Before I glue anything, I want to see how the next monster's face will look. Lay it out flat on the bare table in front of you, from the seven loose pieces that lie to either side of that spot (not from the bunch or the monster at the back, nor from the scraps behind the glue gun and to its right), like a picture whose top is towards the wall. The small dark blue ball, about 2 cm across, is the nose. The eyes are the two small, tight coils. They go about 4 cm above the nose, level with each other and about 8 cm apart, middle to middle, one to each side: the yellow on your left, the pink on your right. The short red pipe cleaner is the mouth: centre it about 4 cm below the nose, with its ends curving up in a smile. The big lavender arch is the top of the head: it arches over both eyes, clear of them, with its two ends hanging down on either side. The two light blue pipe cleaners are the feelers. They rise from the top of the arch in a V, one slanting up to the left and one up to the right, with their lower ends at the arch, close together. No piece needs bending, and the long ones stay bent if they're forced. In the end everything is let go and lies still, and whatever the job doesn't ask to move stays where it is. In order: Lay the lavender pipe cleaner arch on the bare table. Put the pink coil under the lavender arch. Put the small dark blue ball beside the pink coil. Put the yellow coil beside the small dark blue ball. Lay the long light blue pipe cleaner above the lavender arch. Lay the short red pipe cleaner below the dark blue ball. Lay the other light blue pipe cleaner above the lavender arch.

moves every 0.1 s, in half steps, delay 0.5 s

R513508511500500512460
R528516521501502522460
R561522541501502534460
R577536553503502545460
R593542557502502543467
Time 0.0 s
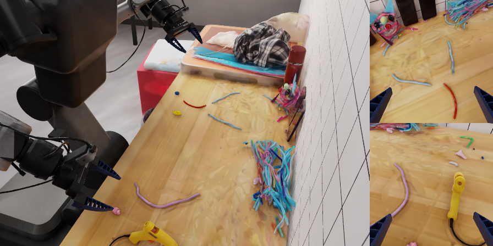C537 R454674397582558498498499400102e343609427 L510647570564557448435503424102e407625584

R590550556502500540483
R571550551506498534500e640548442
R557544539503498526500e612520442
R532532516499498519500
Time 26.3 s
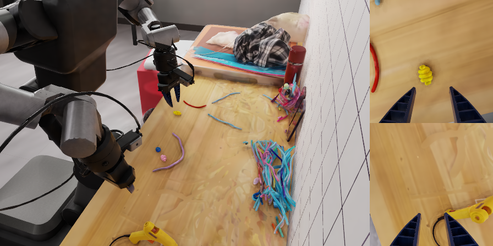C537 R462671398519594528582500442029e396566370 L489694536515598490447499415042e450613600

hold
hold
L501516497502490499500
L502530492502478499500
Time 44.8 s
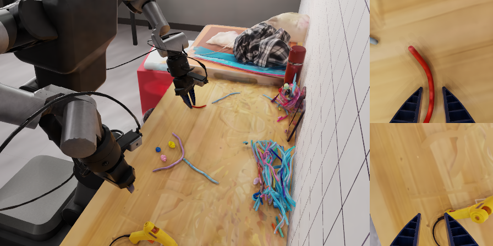C537 R462671398519594528582500442029e396566370 L508709552530594483450500413024e454604604

hold
hold
hold
hold
hold
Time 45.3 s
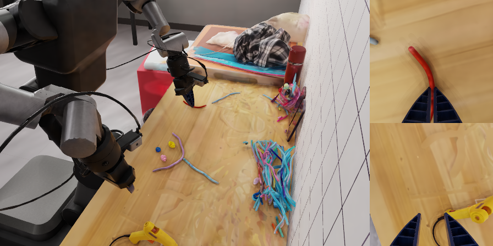C537 R462671398519594528582500442029e396566370 L508709552530594483450500413003e454604604

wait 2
L500488500
L500476500
L495456491500506500498
L486444480501512502498
L467446447500530500498
L449456421500548500498
L439472406500554500498
L439482403500554500498e509536483
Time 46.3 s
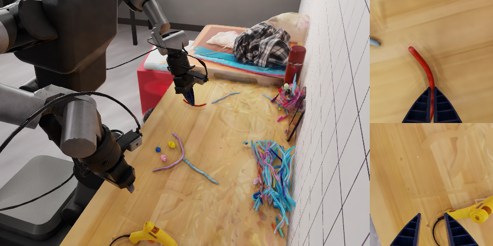C537 R462671398519594528582500442029e396566370 L508705551530594483449500414003e454601605

L438490397498556501498e509554476
L437494395497556502498
L438496397498556501498
L438498397498556501498
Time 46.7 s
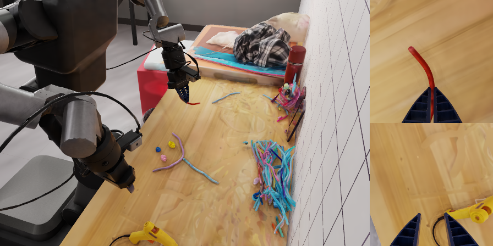C537 R462671398519594528582500442029e396566370 L500696539524594476429500429003e457597605

L437500395497556499498
L436504398497556499498e530568427
L437512400498556501498e528566417
L437518400499554503498
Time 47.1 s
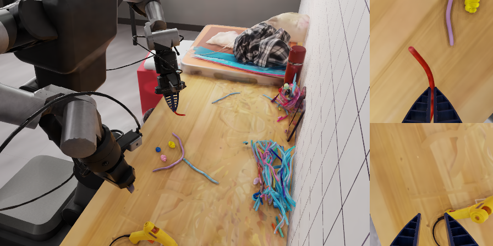C537 R462671398519594528582500442029e396566370 L488694520513594469407500463003e461606599

L449528416500546500498
L458536432500536500498
L475542461500520500498
L488540479500510500498
